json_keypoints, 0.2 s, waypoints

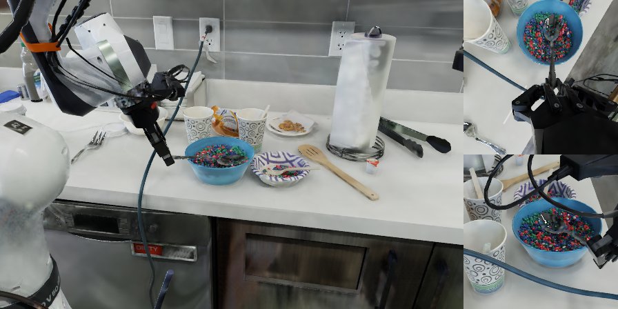R 433 -31 77, 22 -29 -93, -80 -60 -1, 25. Camera -281 -405 513, 84 25 -47, 29 -96 0
{"arm": {"points": [406.4, 3.5, 189.1, 451.1, -17.3, 77.4, 415.4, -44.3, 77.1]}}

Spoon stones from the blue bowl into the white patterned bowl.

{"arm": {"points": [407.2, 4.1, 188.7, 442.0, -24.2, 76.9, 426.0, -36.3, 76.8]}}
